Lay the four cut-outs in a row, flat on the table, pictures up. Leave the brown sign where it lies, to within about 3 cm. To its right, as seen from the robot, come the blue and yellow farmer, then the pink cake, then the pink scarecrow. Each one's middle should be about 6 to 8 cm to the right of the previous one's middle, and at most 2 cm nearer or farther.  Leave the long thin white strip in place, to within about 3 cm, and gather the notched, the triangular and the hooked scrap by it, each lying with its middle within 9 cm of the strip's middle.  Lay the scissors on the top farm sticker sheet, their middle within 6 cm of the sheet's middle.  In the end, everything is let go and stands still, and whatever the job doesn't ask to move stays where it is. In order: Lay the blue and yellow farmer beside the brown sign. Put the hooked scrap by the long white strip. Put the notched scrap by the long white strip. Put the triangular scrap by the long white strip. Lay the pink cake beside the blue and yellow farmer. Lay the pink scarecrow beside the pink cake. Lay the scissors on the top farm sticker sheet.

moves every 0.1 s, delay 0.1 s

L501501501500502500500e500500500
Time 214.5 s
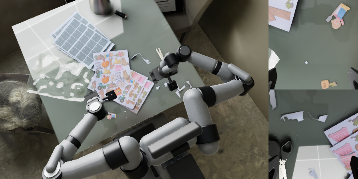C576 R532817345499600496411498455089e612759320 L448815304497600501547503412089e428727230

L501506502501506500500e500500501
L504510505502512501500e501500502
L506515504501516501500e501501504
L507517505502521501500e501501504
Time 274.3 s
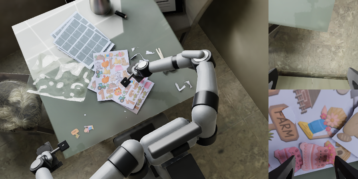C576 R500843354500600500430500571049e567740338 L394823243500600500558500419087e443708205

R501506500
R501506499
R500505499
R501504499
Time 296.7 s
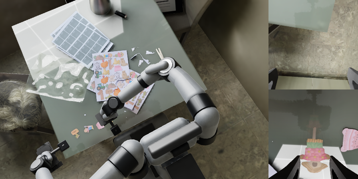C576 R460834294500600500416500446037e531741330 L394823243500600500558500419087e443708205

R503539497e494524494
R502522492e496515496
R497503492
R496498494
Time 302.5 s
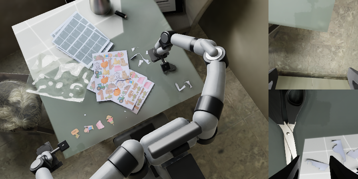C576 R536830380501600502407501464036e577726336 L394823243500600500558500419087e443708205

R518496504e506498498
hold
R498501497
R498501497
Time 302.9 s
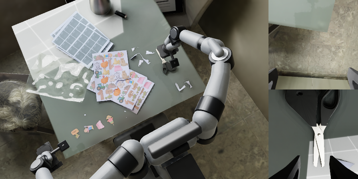C576 R541829381501600501406501465036e580724335 L394823243500600500558500419087e443708205

R499501497
R499501498
hold
hold
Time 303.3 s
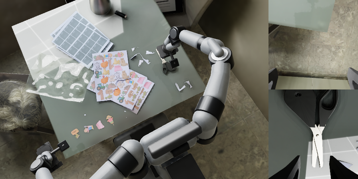C576 R540829381501600500407501464036e580725335 L394823243500600500558500419087e443708205

hold
hold
R500515501500499500500e495510503
R497542500500496500500e487529508
R495552495499496500500e485536508
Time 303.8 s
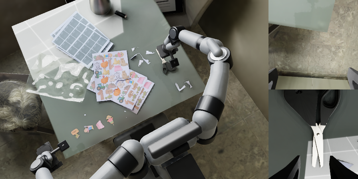C576 R540832382501600501407501462036e579726335 L394823243500600500558500419087e443708205

R495534490498498500500e491523504
R496510497
R497498505
R499498505
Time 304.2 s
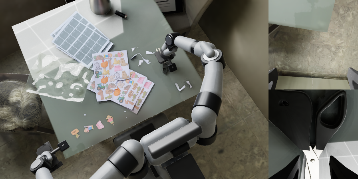C576 R539844379501600498409500459036e576735337 L394823243500600500558500419087e443708205

R499498505
R499498504
R500499503
hold
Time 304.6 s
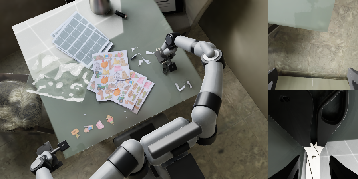C576 R539844380501600499409500459036e575734337 L394823243500600500558500419087e443708205

hold
hold
R500502501
R501504502
R501505502
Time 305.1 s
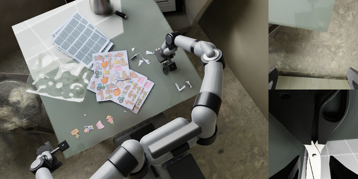C576 R539844381501600500408501460036e575735337 L394823243500600500558500419087e443708205

R499507498
R499507496
R499507497
R500506498
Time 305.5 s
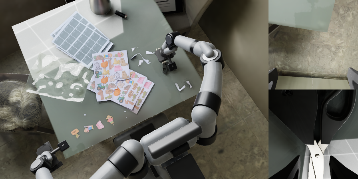C576 R540845382501600501408501460036e575736337 L394823243500600500558500419087e443708205

R499506498
R499506498
R499506498
R500504497
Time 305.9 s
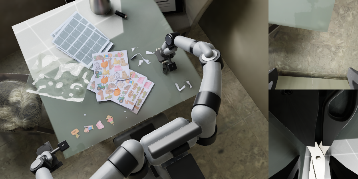C576 R539846382501600501408501460036e574736338 L394823243500600500558500419087e443708205

R499501497
R499501497499499501470
R500501498499500500470
R501501498499500500484
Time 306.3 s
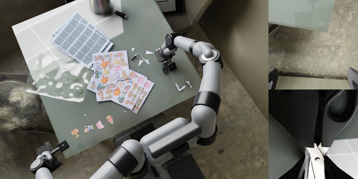C576 R539847382501600501409501459019e574737338 L394823243500600500558500419087e443708205

R501501498499500500491
R500501498499500500491
R500501498499500500491
R500496498
R500491497
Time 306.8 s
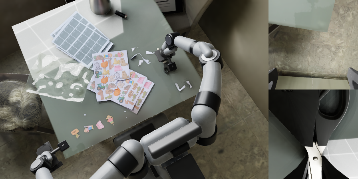C576 R539846382500600500409501460016e574736338 L394823243500600500558500419087e443708205

R501487499
R502483501
R505484501
R505485500
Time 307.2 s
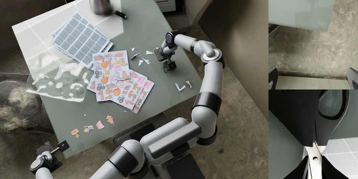C576 R538842381499600500409499460016e575734337 L394823243500600500558500419087e443708205

R504485500
R504484499
R504484499
R504487500
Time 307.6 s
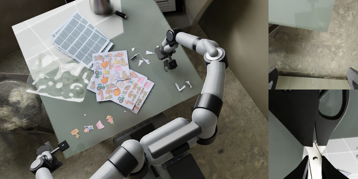C576 R538836381499600500409499460016e577730336 L394823243500600500558500419087e443708205

R504493500
R504499499
R504501498
R504501498
